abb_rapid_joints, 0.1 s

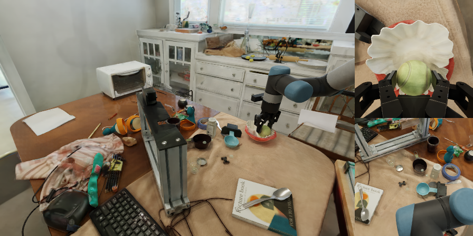R joints -216 -60 106 -135 -90 -15, 552 -233 68, -1 1 -100, -35 -93 0, 56. Camera 295 576 579, 63 -58 -51, -68 -73 -2
MoveAbsJ [-215.8,-59.8,105.7,-135.3,-90.0,-15.0], vmax, fine, tool0;
g_MoveTo 55.8;

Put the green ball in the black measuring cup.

MoveAbsJ [-215.7,-62.6,104.7,-132.0,-90.2,-15.0], vmax, fine, tool0;
g_MoveTo 15.8;
